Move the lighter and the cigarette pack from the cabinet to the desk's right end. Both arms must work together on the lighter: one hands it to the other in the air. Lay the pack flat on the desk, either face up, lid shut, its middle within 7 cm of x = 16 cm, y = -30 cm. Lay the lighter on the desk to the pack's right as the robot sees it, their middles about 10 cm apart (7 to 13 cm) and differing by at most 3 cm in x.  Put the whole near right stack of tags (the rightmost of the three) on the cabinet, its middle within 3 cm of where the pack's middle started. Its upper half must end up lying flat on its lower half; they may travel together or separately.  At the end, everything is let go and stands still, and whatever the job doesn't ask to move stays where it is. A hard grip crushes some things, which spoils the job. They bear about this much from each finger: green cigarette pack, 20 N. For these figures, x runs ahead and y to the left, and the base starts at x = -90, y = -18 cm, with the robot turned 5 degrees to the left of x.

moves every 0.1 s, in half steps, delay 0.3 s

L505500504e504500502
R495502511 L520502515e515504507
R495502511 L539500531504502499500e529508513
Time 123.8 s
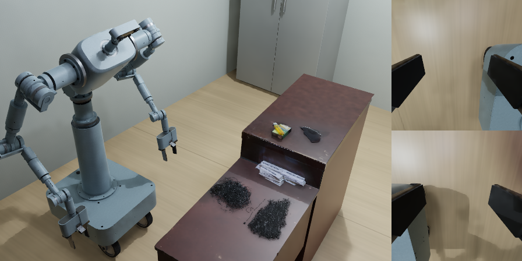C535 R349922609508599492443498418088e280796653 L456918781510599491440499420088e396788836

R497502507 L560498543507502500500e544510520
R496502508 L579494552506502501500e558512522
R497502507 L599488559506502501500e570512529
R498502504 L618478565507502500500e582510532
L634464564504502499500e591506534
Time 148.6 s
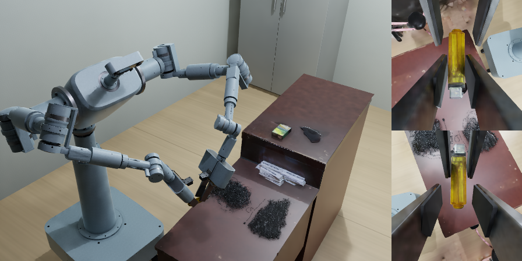C535 R496789547542587527554500416041e393679494 L503790551457586474446499584023e541691653

hold
R500502500500500500476
R500500500500500500476
R499500499500502500492
R500500500500502500495
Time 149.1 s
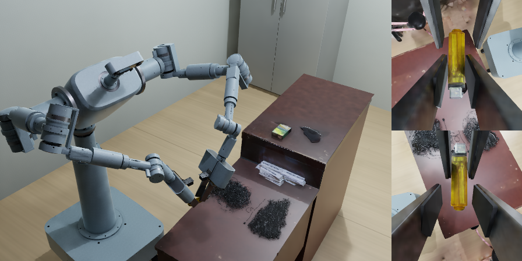C535 R496790547543586527554500416025e393679494 L503790551457586474447499585023e541691653

R500500500500500500495
R500500500500500500495
R500500500500500500505
hold
hold
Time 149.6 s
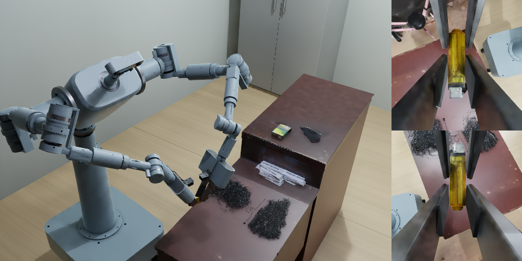C535 R496790547543586527554499416023e393679494 L503790551457587474447499585023e541691653

hold
L500500500500500500540
L500498500500500500540
L500498500500500500537
L500498500500500500516
L506490503
L511480506
L507486505
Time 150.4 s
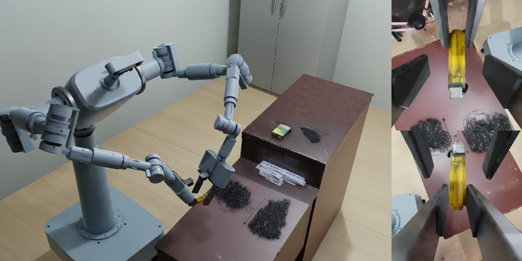C535 R496790547543586526554499416023e393679494 L503790551457586474447499585076e542690653

L501496501
hold
hold
R499504499e500502500
R500514494499504501500e503510497
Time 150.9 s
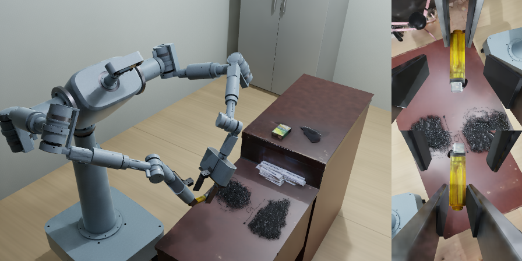C535 R496790547543586526554499416023e394681494 L504788552457586473446499584076e542690654

R500526492500510503500e506524495
R501538489501512504500e506536492
R504548483500516506500e509544492
R505556479498520504500e510552491
R508560476500522503500e509560489
R508564471500526503500e508564490
R510566466500528503500e506568492
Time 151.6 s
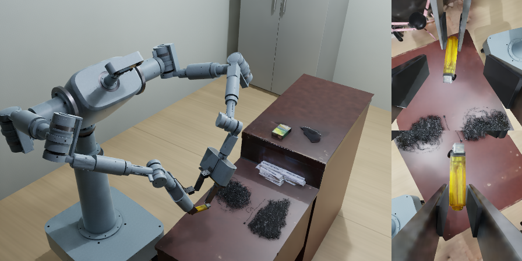C535 R497803542543588519539500408023e395691492 L504788552457586473446499584076e542689654

R511566465500528500500e505568493
R510564464499530499500e502568496
R509560462499530499500e500566497
R510556464500530497500e499562499
R509550465499528496500e497556500
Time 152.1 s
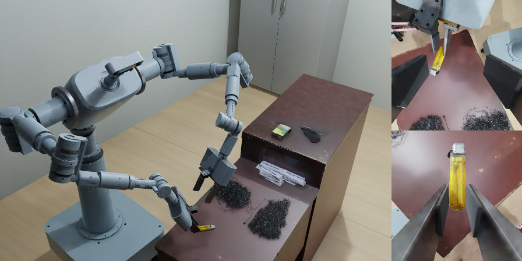C535 R500819533546589507515500401023e397706490 L504788552457586473446499584076e542689654

R507542469499524496500e496548501
R505534476502518496500e496540501
R502526482502514496500e496528501
R501516489499508499500e499516501
R502504496e501506501
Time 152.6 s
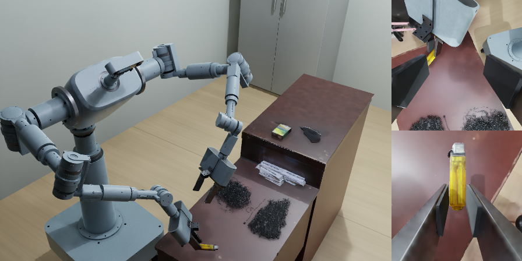C535 R502831523549587495490500400023e396720490 L504788552457586473446499584076e542689654

hold
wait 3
R500510500
R500522500
R499524501
R499522501
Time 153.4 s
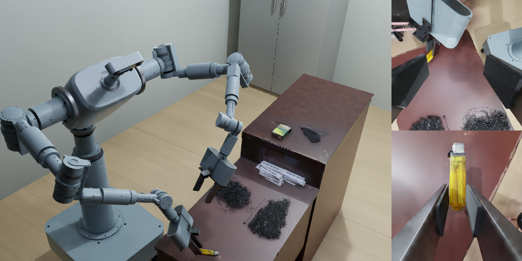C535 R502834521550586492486499401023e396724490 L504788552457586473446499584076e542689654

R500516500
R500514500
R500506500500500500523
R499500501500500500523
R499498501500500500509
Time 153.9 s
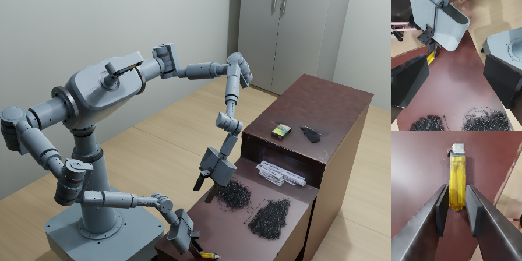C535 R503838521550586493486500401023e397727491 L504788552457586473446499584076e542689654

hold
R494490500
R490482501
R487478501
R487476501
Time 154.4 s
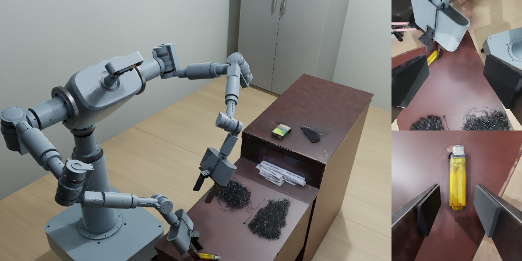C535 R502838523550586493486500401045e396726490 L504788552457586473446499584076e542689654

R487476501
R487478501
R487478501
R487476501
R490476501
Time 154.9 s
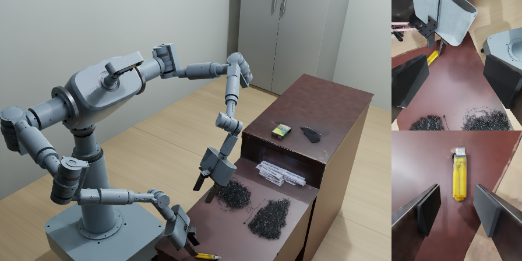C535 R498832523550586493486500401045e394722488 L504788552457586473446499584076e542689654

R490478501
R494488500
hold
hold
hold
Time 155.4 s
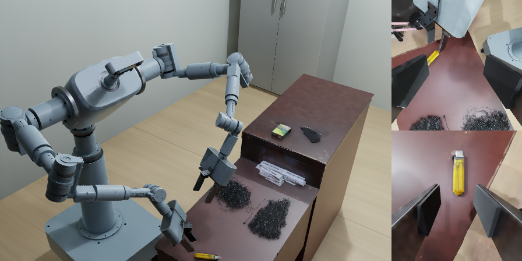C535 R496827523550586493486500401045e392718486 L504788552457586473446499584076e542689655

L520498504e503498506
L574494522499496496500e516496529
L644486548499490490500e533494562
L699480581500486489500e541492590
L736478620500482492500e543494615
L751478663500480492500e542498638
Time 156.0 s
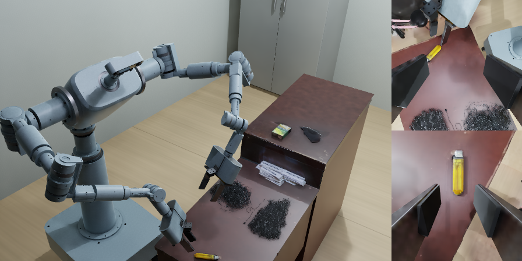C535 R495827523550586493486500401045e392718486 L519787557461588472444501583076e546689663

L746480705502478493500e535504653
L720488738501478499500e524512662
L683498761500478503500e512522663
L640508768498478504500e499528661
L594516756497480508500e487532648
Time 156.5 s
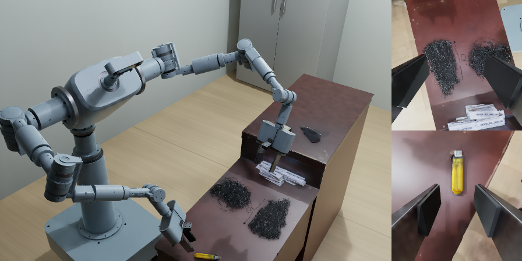C535 R495827523550586493486500401045e392718486 L587782612472590468430504572076e554690700

L556522729495482510500e481534627
L529524688494486508500e476532604
L508520639495490507500e478528574
L499514579497494506500e487518542
L500506527e497506514
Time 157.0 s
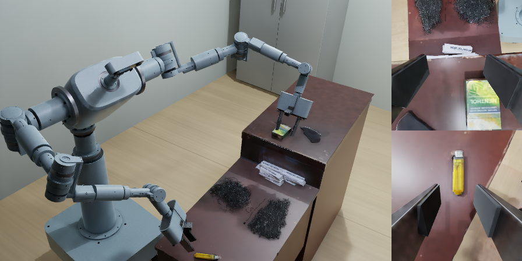C535 R496827523550586493487500401045e392718486 L606787673471587461420500561076e552697732

hold
hold
hold
hold
L500510497500502500495
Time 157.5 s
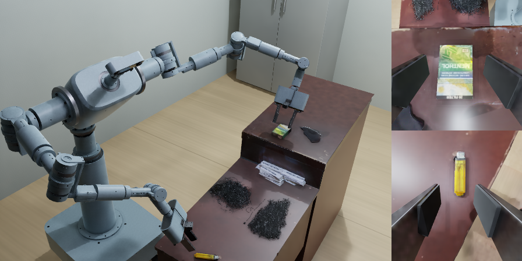C535 R496827524550586493487500401045e393718486 L606789680469586459420500559074e550700739

L499522499500502500495
L499526499500502500495
L497526500500502500495
L499524499
L499524499
L500524500
L500522500
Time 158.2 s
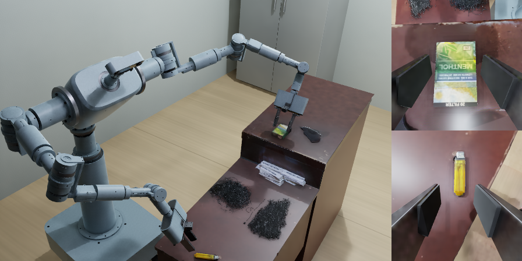C535 R496827524550586493487500401045e393718486 L605795680469586460421500561068e551702738

L500512500500500500495
L499504501500500500495
L499500499500500500495
L500500497500500500495
L501500499500500500495
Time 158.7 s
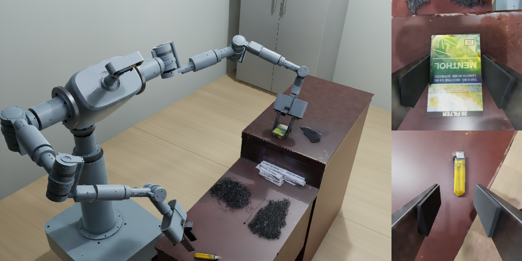C535 R496827524550586493487500401045e393718486 L605798680469586460420500561063e552703737

L500500500500500500495
L500500500500500500495
L500498500500500500495
L501500499
hold
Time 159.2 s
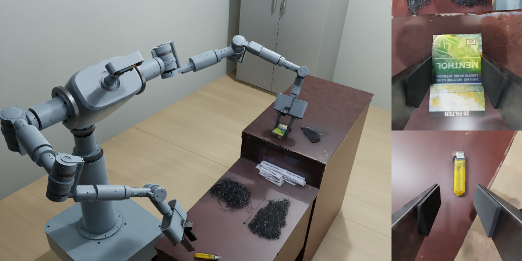C535 R496827524550586493487500401045e393718486 L605799680469586460420500561056e551703737

hold
L499488499500500500508
L499478499
L499474496
L499474493
L496474490
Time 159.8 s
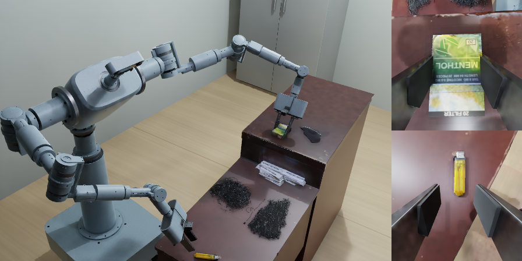C535 R496827524550586493487500401045e393718486 L605797680469586460420500561056e551702738

L495476488
L494478487
L492478485
L494478487
L494478487
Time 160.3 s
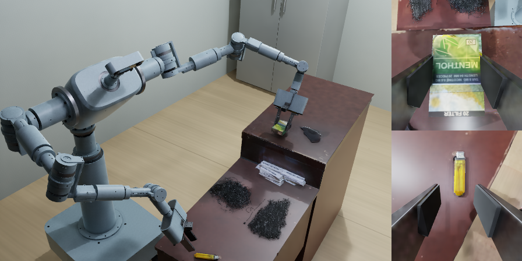C535 R496827524550586493487500401045e393718486 L604790677469586460420500560056e550700740

L496488493
hold
hold
hold
L503500492501500499500e502496493
